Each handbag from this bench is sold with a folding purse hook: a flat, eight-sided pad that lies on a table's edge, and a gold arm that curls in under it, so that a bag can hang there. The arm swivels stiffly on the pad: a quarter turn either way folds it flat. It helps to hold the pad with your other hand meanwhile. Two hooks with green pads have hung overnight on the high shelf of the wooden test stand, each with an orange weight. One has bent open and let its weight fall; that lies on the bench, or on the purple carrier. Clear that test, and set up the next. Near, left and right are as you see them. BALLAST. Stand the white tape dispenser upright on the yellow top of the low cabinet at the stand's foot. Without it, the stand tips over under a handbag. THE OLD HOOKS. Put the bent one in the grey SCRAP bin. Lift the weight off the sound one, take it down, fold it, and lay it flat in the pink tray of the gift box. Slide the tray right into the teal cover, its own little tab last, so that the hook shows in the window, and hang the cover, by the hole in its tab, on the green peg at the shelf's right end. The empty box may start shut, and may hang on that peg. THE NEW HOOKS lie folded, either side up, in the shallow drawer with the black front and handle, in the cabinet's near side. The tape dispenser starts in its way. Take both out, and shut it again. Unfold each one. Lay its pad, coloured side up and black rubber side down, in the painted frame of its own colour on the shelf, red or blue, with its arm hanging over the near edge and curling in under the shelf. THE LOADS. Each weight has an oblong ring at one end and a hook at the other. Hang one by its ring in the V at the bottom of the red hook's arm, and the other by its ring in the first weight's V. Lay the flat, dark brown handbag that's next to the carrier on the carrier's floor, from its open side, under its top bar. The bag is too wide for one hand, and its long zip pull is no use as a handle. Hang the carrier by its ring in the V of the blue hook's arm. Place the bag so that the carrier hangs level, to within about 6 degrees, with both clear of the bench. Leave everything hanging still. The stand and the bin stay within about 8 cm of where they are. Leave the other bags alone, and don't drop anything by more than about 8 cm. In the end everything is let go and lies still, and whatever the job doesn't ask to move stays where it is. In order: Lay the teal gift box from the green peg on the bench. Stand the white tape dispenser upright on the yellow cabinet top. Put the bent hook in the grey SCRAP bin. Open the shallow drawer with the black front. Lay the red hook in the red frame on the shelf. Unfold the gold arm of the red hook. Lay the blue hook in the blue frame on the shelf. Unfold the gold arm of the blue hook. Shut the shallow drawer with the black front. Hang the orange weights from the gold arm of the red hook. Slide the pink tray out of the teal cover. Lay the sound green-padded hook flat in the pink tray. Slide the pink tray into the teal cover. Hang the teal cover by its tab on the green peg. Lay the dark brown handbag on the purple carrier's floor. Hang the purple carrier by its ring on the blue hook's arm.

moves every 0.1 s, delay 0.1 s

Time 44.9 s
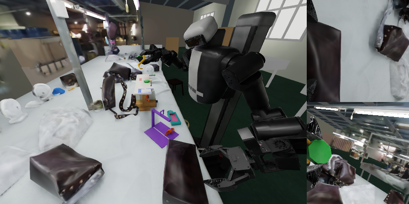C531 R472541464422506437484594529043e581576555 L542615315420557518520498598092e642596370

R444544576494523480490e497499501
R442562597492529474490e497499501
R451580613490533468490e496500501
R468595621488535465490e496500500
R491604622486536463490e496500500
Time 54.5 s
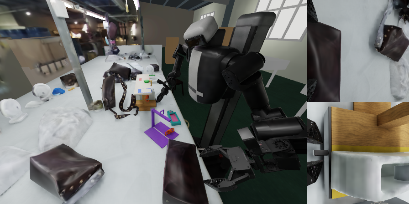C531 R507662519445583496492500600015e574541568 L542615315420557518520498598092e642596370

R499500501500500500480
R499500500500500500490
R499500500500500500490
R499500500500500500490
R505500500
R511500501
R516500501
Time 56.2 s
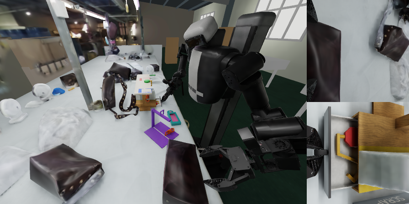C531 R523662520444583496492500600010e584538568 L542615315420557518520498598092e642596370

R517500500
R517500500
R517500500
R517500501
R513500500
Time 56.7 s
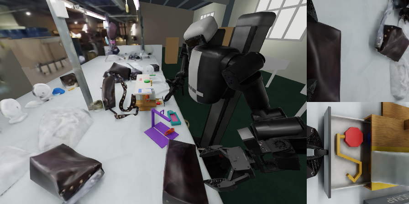C531 R529662521444583496492500600010e588537567 L542615315420557518520498598092e642596370

R513500500
R514500500
R517500501
R517500501
R517500501
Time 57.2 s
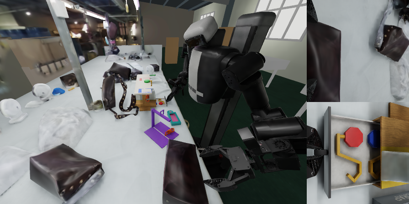C531 R536662521444583496492500600010e591536567 L542615315420557518520498598092e642596370

R517500501
R517500501
R517500501
R512500500
R510500500
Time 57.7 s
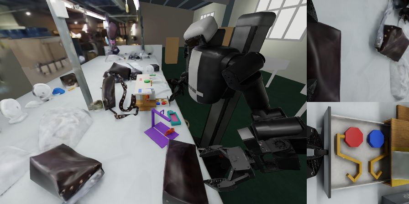C531 R543662522444583496492500600010e594535566 L542615315420557518520498598092e642596370

R510500500
R509500500
R508500500
R506500500
R504500500
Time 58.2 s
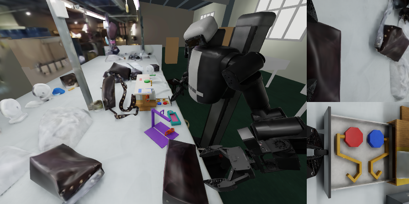C531 R546662522444583496492500600010e596534566 L542615315420557518520498598092e642596370

R502500500500500500526
R502500500500500500526
R502500500500500500523
R500500501500500500510
hold
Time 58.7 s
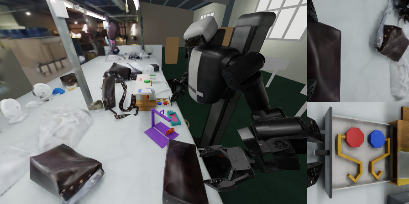C531 R547662522445583496492500600035e596534566 L542615315420557518520498598092e642596370

hold
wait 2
R500494500
R500488500
R500484499
R501484499
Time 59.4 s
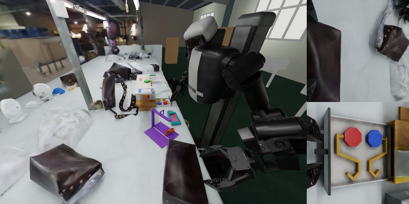C531 R546657522444583496493500600035e597529565 L542615315420557518520498598092e642596370

R501485499
R501485499
R500485499
R500487499
R500493499
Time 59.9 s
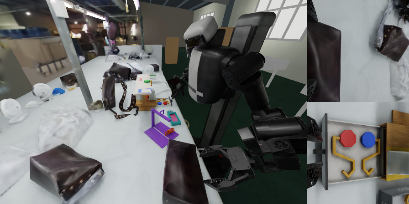C531 R547651522444583496493500600035e599523564 L542615315420557518520498598092e642596370

R500498499
hold
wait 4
R497501498499498502500e499503501
R487503495497492505500e496507502
R477507493496484508500e492513504
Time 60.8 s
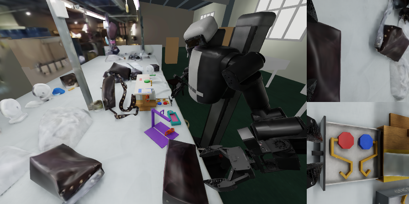C531 R544651520442580488484503599035e598525565 L542615315420557518520498598092e642596370

R469508491496477511500e488517506
R467507490496472512500e484520506
R471507490497469512500e482520506
R477507493498469510500e481519505
R485507497499472507500e482516504
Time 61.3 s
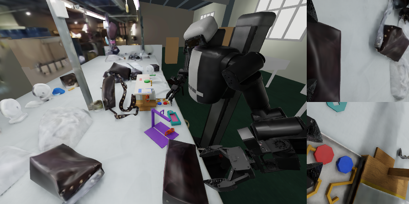C531 R533654513445568451436504577035e591532567 L542615315420557518520498598092e642596370

R489506501501477505500e485512503
R493504503501486503500e491507502
R495501503501495502500e496503501
R498500501
R498500500
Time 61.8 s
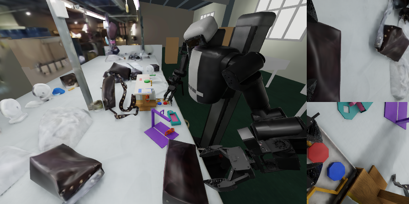C531 R531656514451567443424500565035e587535568 L542615315420557518520498598092e642596370

hold
hold
hold
hold
R500500501500500500517
R500500500500500500517
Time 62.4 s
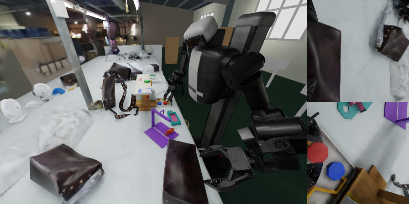C531 R530656514451567443424500565039e587535568 L542615315420557518520498598092e642596370

R500500500500500500514
R500500500500500500505
hold
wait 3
R498505498
R497511497
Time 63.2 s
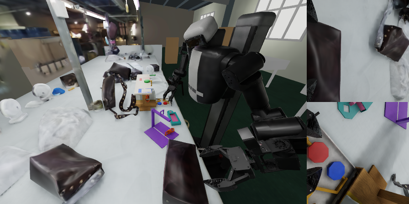C531 R530657513451566443424500565052e585536568 L542615315420557518520498598092e643596369

R497514496
R500510497 Le510492495
R501509498 Le512490494
R502511499 L502502500
R503512500
